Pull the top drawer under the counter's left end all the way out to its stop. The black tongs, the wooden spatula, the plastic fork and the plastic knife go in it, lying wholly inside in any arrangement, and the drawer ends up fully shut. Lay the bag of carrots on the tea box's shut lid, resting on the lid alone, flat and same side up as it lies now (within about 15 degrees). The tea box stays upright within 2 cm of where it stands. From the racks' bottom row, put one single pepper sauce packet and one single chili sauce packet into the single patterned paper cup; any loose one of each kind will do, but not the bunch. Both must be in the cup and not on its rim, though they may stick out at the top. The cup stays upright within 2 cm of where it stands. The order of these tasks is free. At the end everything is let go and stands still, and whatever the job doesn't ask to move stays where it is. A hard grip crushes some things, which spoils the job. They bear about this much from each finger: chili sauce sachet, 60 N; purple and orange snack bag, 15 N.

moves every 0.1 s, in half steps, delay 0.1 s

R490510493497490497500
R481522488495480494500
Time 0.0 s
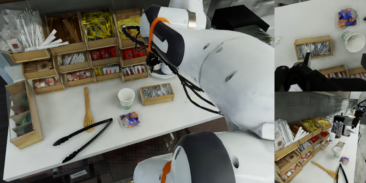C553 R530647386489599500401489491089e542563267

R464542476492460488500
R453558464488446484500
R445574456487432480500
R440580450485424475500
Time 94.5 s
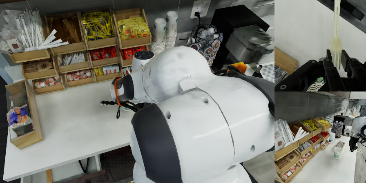C553 R510699369503600494437497422023e529561281

R380474480515416516490
R382474476512416519490
R386474472511416520490
R389476466506416521490
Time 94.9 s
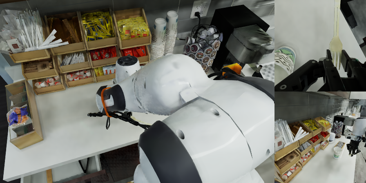C553 R494698362500600495477495403023e532561279

R391476462506418521490
R391478459503418521490
R391478457502418523490
R390478455499418523490
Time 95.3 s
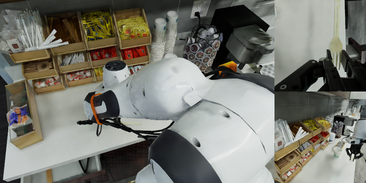C553 R480698353494600493520494402023e534561279

R388480456498418521490
R384480458495416521490
R380482459495416521490
R377482459495416521490
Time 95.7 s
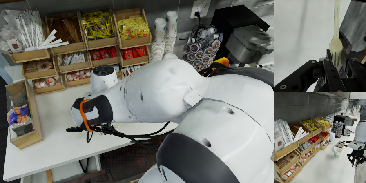C553 R468697343491599486559495420023e535560281

R376486452491418519490
R376488443487420521490
R378492425478422518490
R377496409472422517490
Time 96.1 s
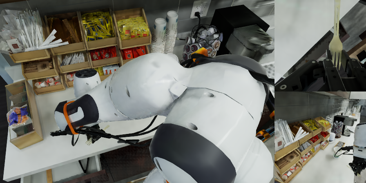C553 R456697334491597478585496447023e531560286

R381500390464426514490
R383506374459428511490
R383510363454430507490
R385512359452432507490
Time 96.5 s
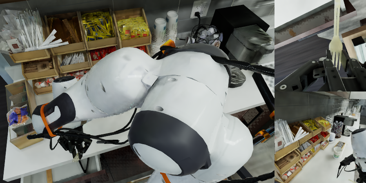C553 R443698313500590457599495489023e521562294

R384524373453438505490
R387534387455442504490
R396560447466460504490
R405584498476476503490
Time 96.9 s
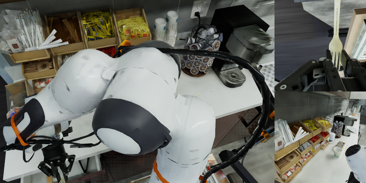C553 R432701292517578440597496523023e504568303

R419598542486488502490
R433604566493494501490
R442600573511496506490
R448596570529498511490
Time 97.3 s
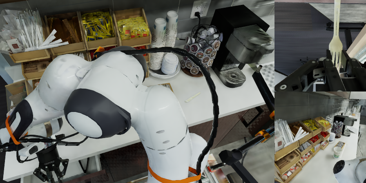C553 R425714292521572434596499529023e490578313

R454588562543498517490
R460576554552498517490
R466568548557498518490
R471566549562500519490
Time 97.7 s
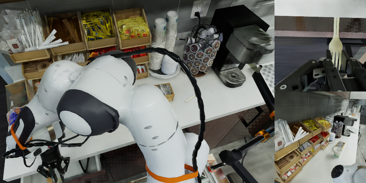C553 R421728299517582445595500530023e485583315

R474562549564500519490
R477556549566500521490
R477554543566502521490
R476552539564502522490
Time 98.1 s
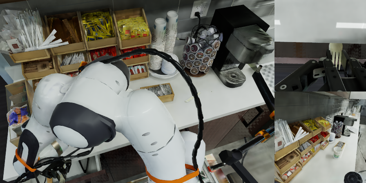C553 R419739305510595471595499531023e481584309

R473554533561502522490
R472560529557502523490
R471566527550500522490
R467566526546500520490
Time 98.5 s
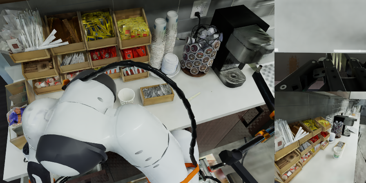C553 R420748308503600498595497531023e475586297

R461562531542500521490
R455558534539500521490
R454536527528498518490
R451518518519498515490
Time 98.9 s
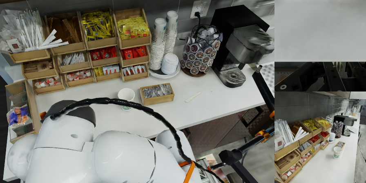C553 R421758312499599517595496530023e468595283

R449500512511498515514
R447488511507500513512
R449484507505500512512
R452484504505500512505
